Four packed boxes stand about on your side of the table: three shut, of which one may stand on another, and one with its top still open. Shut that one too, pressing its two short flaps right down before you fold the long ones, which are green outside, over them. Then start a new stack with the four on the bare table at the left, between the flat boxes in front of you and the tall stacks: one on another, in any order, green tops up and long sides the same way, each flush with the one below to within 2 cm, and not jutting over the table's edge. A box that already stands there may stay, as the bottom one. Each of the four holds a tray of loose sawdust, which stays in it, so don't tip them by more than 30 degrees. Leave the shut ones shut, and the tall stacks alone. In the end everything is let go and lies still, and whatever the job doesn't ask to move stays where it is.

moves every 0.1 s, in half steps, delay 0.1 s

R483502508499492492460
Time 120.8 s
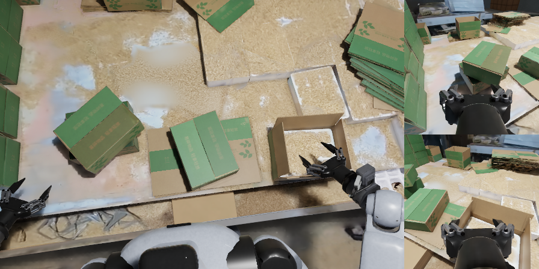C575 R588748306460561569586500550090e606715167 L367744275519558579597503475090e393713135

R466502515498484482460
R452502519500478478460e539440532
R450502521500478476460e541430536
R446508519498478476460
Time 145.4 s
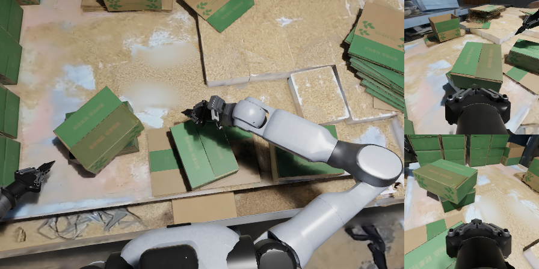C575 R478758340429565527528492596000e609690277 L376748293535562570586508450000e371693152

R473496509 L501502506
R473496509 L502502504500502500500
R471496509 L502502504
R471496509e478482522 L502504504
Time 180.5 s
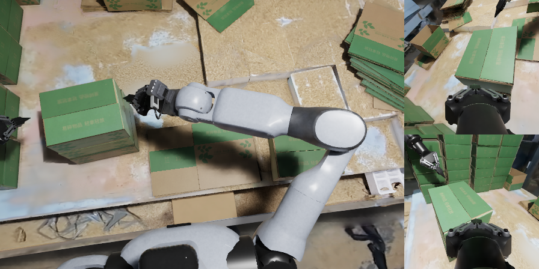C575 R434726339422556528528492596000e579663294 L362726323537574556551534421000e352696195

R594504542497498514500e590558469
R626518543495498514500e603570452
R653534540495498512500e609576435
R670554525495498506500e605574418
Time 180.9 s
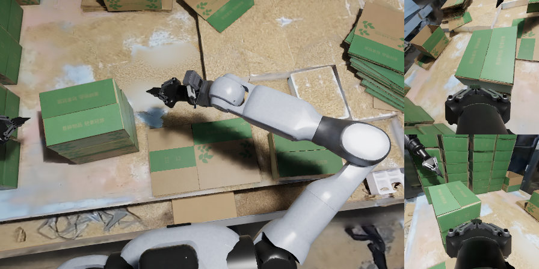C575 R456727346416549524525497597000e597674286 L362726323537574556551535421000e352696195

R678568510494500499500e596568407
R672572493492502497500e580556404
R653570481492502495500e563542410
R619560476495500493500e544530426
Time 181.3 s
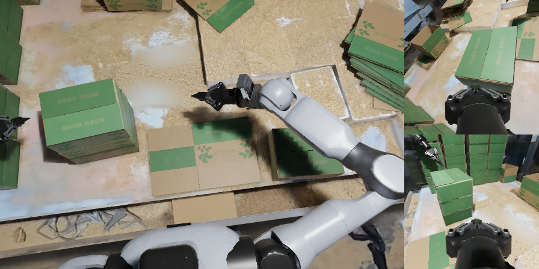C575 R492741347416551521524501597000e615687268 L362726323537574556551535421000e352696195

R572536481e525516454
R527512493e510506483
R504504498
R498502498
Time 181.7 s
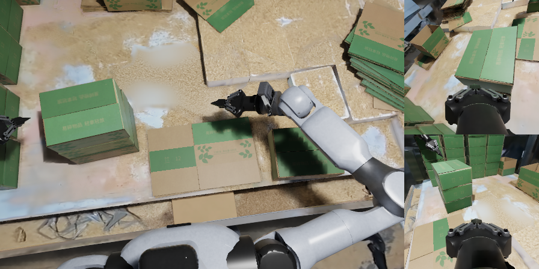C575 R505747344417553520525502597000e621690259 L362726323537574556551535421000e352696195

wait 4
R527502513500504502500e505502490
R604508545504516504500e518506458
R716520572508530505500e533512413
R817538564510542505500e539518377
